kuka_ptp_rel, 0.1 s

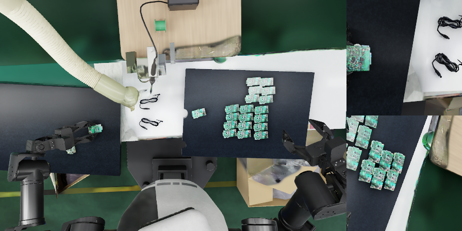R joints 26 -24 -45 -145 33 70 98, 270 -442 259, 53 23 -82, 38 -93 -1, 92. L joints 38 45 18 -95 -1 -17 -71, 209 344 47, 8 -66 -75, -99 -13 0, 31. Camera 453 -4 1176, -16 0 -99, -1 -100 0

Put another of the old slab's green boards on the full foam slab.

L: PTP_REL {A1 0.86, A2 0.07, A3 1.07, A4 -1.35, A5 0.46, A6 0.81, A7 -0.41}
L: GRIP(0.0)
